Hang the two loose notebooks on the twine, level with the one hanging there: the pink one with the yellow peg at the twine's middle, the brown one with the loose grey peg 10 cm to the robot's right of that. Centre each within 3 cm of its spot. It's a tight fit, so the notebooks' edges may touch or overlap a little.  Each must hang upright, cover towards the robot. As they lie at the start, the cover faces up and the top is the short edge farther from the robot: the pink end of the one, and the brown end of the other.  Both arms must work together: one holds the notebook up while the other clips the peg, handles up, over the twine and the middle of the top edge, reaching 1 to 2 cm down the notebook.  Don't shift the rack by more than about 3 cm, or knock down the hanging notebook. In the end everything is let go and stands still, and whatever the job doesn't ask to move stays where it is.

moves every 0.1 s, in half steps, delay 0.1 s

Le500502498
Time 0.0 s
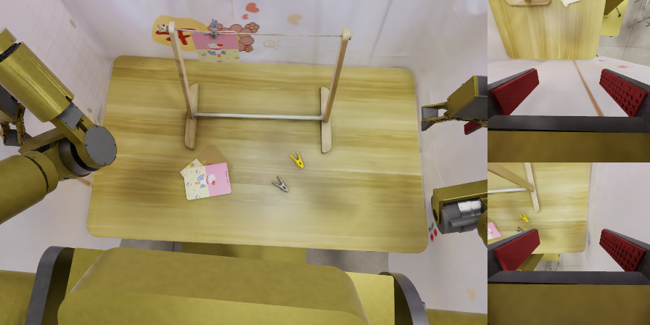C574 R610705321499600502599502490085e618676274 L392693322497600497494497400085e432663298

R502504496 L503502506496502504500e500504496
R502504496 L503504506491502513500e501510490
L505506506488502517500e503514486
L505510508486500523500e500518482
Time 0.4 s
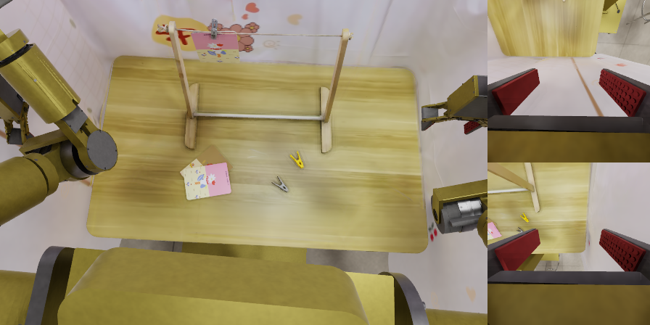C574 R610705321499600502599502490085e618676274 L392694322489599492495491401085e432666295

L507512507485500530500e500522478
L507512505485502536500e499526474
L507512505486502544500e497528470
L508512503489502547500e497530468
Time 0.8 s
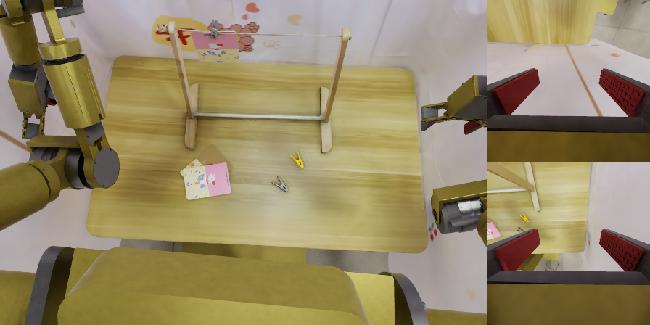C574 R610705321499600502599502490085e618676274 L394697323463591481502480402085e432671290

L508512503495504551500e495530466
L508510503499506554500e493532465
L508508503503508556500e491530465
L510508503509512555500e489530465
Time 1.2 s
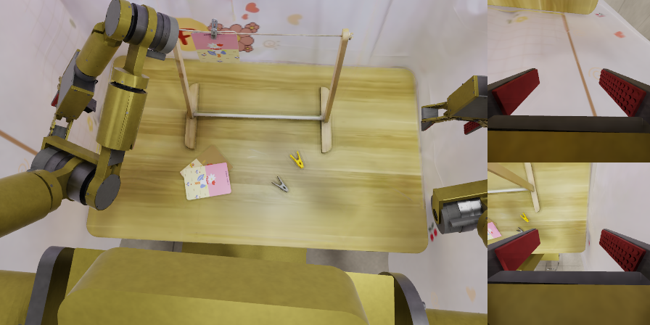C574 R610705321499600502599502490085e618676274 L396699323430569482508483402085e431678282

L512506503515514555500e487528465
L514504503519516550500e489524467
L515502505518518544500e489520471
L514502503518518540500e490516477
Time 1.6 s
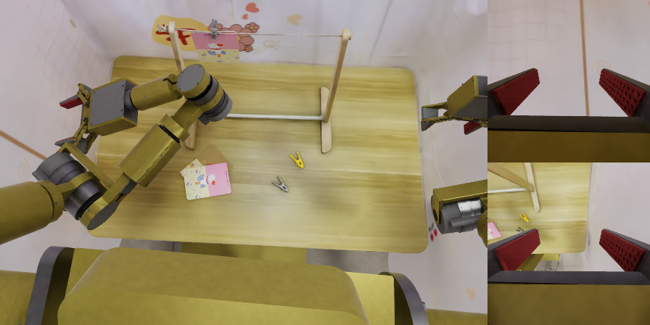C574 R610705321499600502599502490085e618676274 L399700324408539499501499400085e428683275

L514500503519516534500e490514481
L514498503516516525500e490510485
L510500503512512517500e493508489
L504500504505506512500e497504494
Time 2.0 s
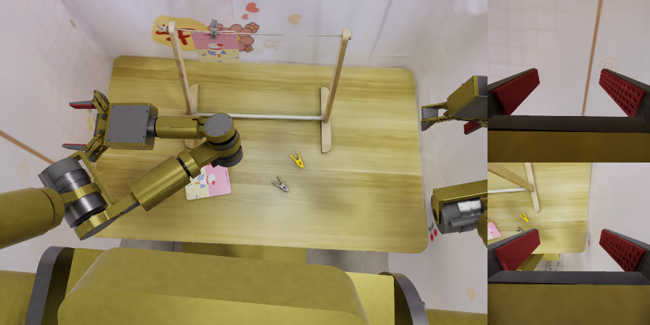C574 R610705321499600502599502490085e618676274 L402700324403520514489512401085e426686271

Le500500500
hold
hold
hold
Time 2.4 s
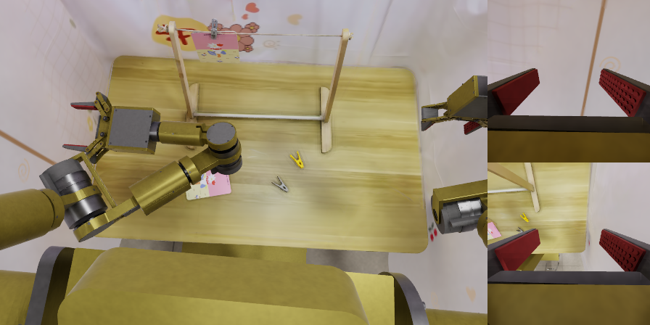C574 R610705321499600502599502490085e618676274 L402701324403517514488512401085e426686270

hold
L500500502502500500500e500502498
L500506504508502499500e499504490
L503512506514506497500e498510482
L503518508520506494500e499514472
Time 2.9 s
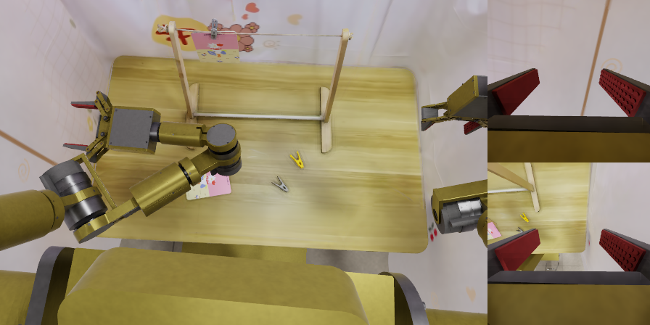C574 R610705321499600502599502490085e618676274 L402702325403517517486517403085e426687268

L503522510525508493500e500516464
L503524510529510493500e500518454
L503526510533510491500e501520446
L503524510535510489500e502518438
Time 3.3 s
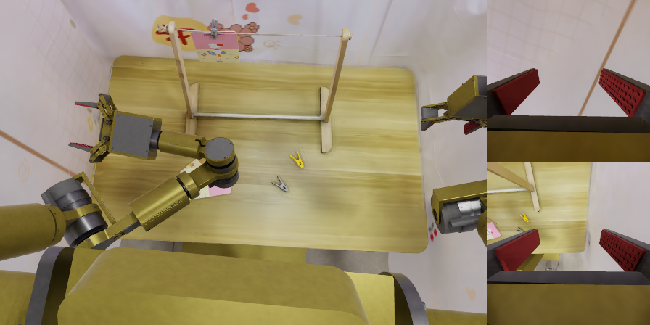C574 R610705321499600502599502490085e618676274 L403706328406517529480541411085e426691258

L503520510539512490500e499518432
L503518506541514490500e499516426
L503514506541516490500e498512420
L502508504541516488500e500508416
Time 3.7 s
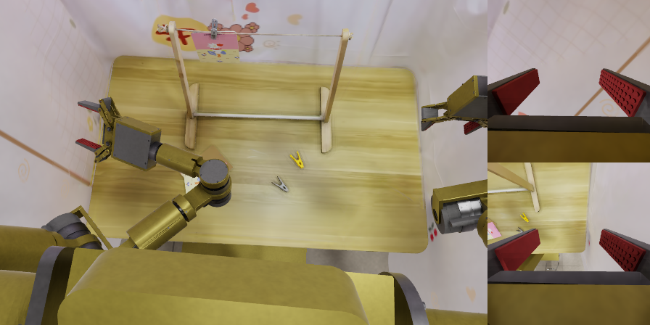C574 R610705321499600502599502490085e618676274 L404710331411513544476569432085e426694243

L504504502541518488500e500502414
L508500501539520490500e499498412
L510500499533522491500e500492414
L514500495531524493500e499488410
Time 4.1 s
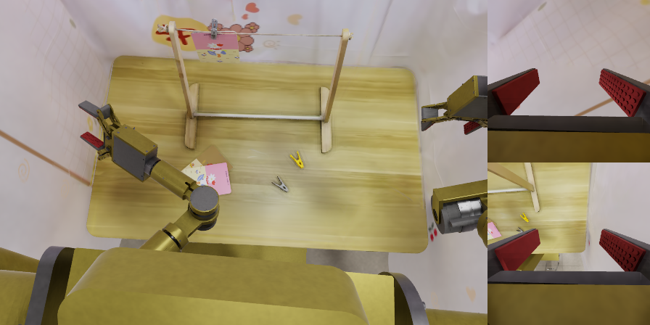C574 R610705321499600502599502490085e618676274 L406709332421504561475589461085e426693225

L517504492527526491500e500482414
L523510492519528492500e498478414
L527516487513528493500e498474420
L531524485509530493500e498470422
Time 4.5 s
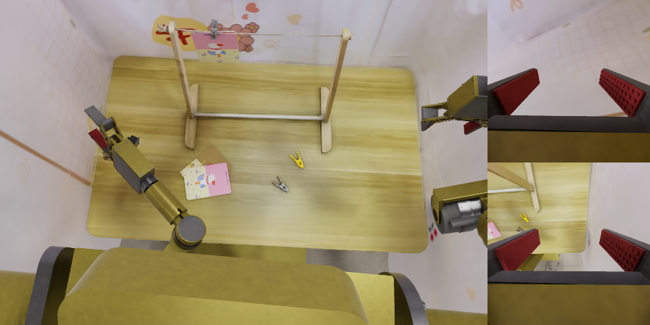C574 R610705321499600502599502490085e618676274 L412710332436497577476596484085e425689207

L534534481503530494500e499466428
L536542474497528494500e499464432
L533548471493526493500e498464440
L533554467489526493500e499464444
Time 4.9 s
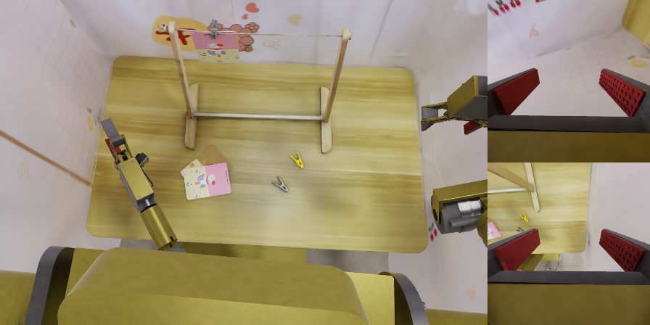C574 R610705321499600502599502490085e618676274 L420718327455500589479597489085e425682193

L529554465489522493500e500466454
L525556463487518495500e500470462
L519550468488514497500e499474470
L513542471490510497500e500478476
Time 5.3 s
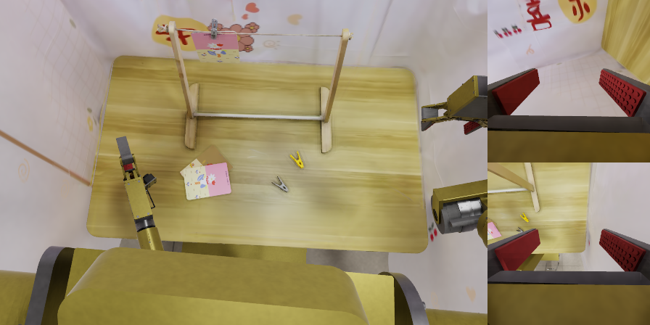C574 R610705321499600502599502490085e618676274 L426729320468510594482597484085e425676184

L510532477492508497500e500484482
L503518486494504499500e499490488
L499508494e499496494
hold
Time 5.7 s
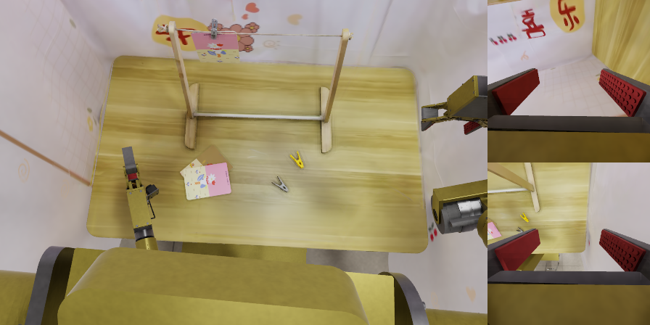C574 R610705321499600502599502490085e618676274 L427733317472514595483597481085e425673181

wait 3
L502502502500502498500e498500500
L511508507499504494500e498502502
L519516514499504486500e501506506
L528522523496506480500e501508510
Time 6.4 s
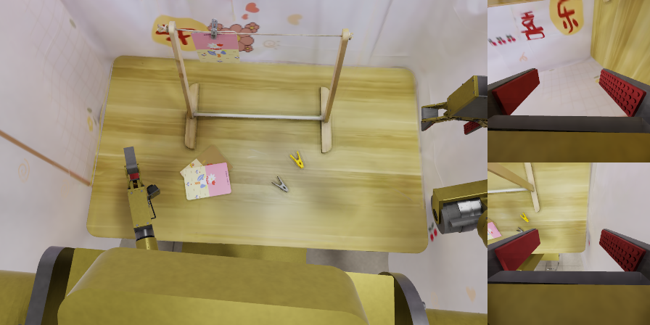C574 R610705321499600502599502490085e618676274 L429735319475517595488597480085e425674182

L535526529496508476500e501510510
L541532532495510470500e501512514
L547538534491510467500e502514516
L553544531488510463500e500516518
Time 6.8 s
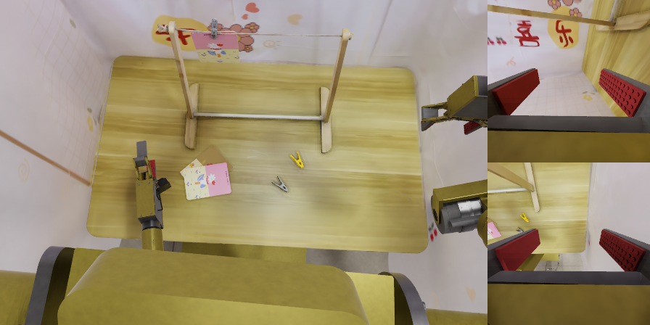C574 R610705321499600502599502490085e618676274 L439743325487527595509596474085e425676185

L555544531486508461500e500516520
L555548527482506460500e502518522
L556550523480506458500e502518524
L552550517478504460500e500518524
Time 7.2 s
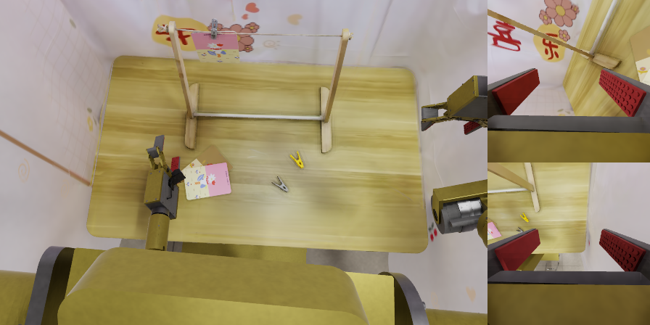C574 R610705321499600502599502490085e618676274 L452755330503541591538584461085e425680189

L547552509474500460500e501518526
L542552502470496463500e503516526
L536550496468494465500e505516526
L529546493467492467500e499518528
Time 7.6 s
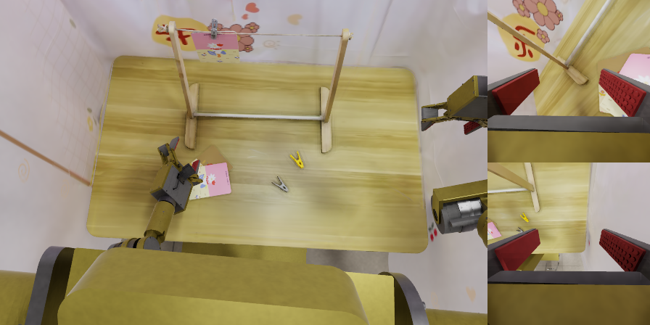C574 R610705321499600502599502490085e618676274 L462767330516558580561558445085e426683195

L521542488467488469500e501516526
L513536485469486473500e503514526
L508536479468484477500e501512526
L504532476468482481500e501512526
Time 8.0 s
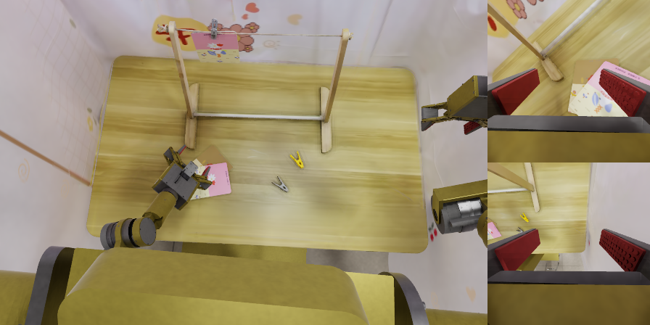C574 R610705321499600502599502490085e618676274 L466776326523573564577527442085e426687200

L500526476470484485500e502510522
L494522478473484487500e502510522
L492516479477482488500e500508518
L492512481481484492500e499506514
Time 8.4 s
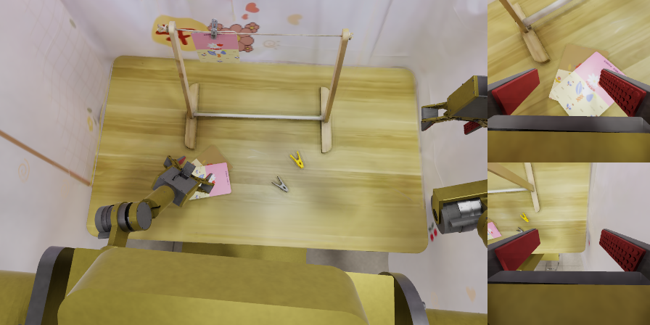C574 R610705321499600502599502490085e618676274 L465781320524583550586506449085e426689205

L492510485485488495500e501504512
L493506489490492497500e501504510
L495502494494496499500e501502506
L498500500e500502504
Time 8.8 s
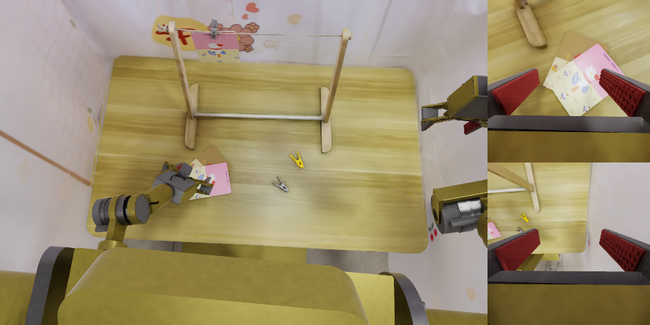C574 R610705321499600502599502490085e618676274 L464782318523587545589500455085e426689206

hold
hold
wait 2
L498500500498504504495
L496500502499508506495
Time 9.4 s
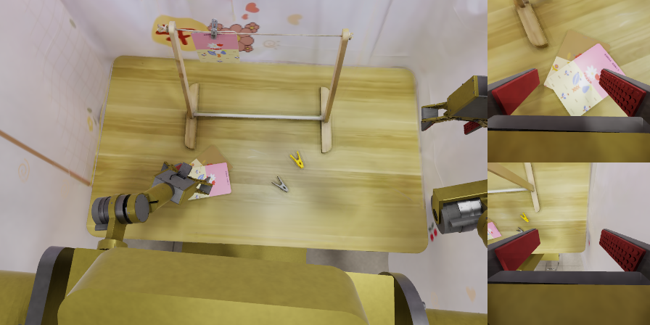C574 R610705321499600502599502490085e618676274 L463782317522587544589501454084e425690208

L495498511499518514487e476518526
L491498513498526524490e472524539
L490496519499532530482
L490494523499538534489
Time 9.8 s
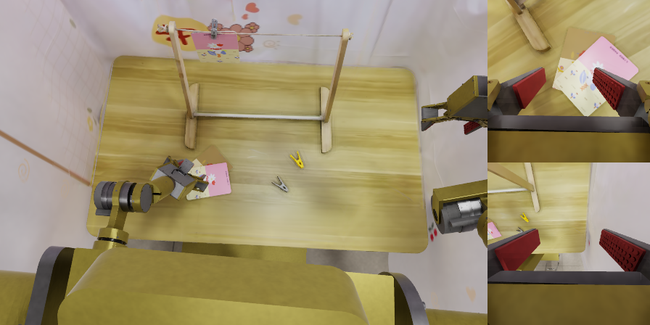C574 R610705321499600502599502490085e618676274 L461782320514591539578514439067e422694215

L488494523499540534480e472522567
L488494523500540536489e463522572
L488494525500542536480
L488494525498542536489
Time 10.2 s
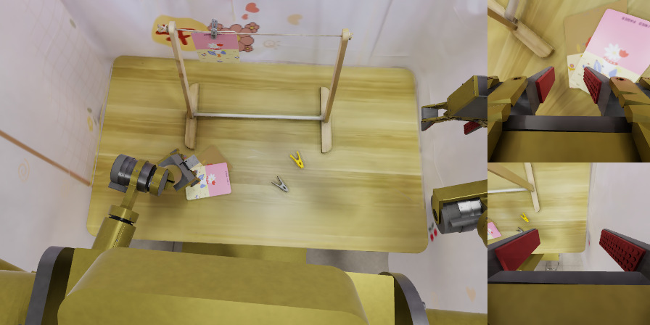C574 R610705321499600502599502490085e618676274 L458781324500594535548531418041e418697229

L488494525500540536480
L490494523500540536489e484502564
L490496519499536532479e482502564
L490494523499536530488
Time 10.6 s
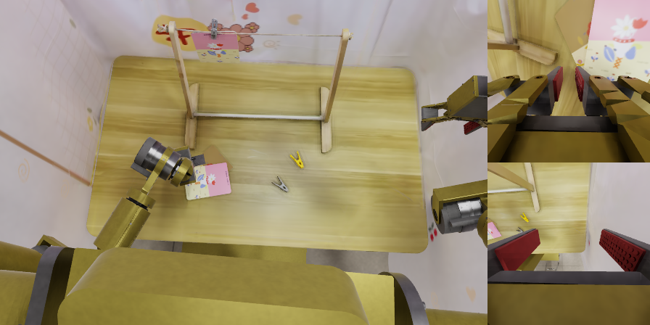C574 R610705321499600502599502490085e618676274 L456780328486592536512538408015e418697240

L491498515498526524494
L499502508500518516505
L500512504501508508505
L500522502e486500519
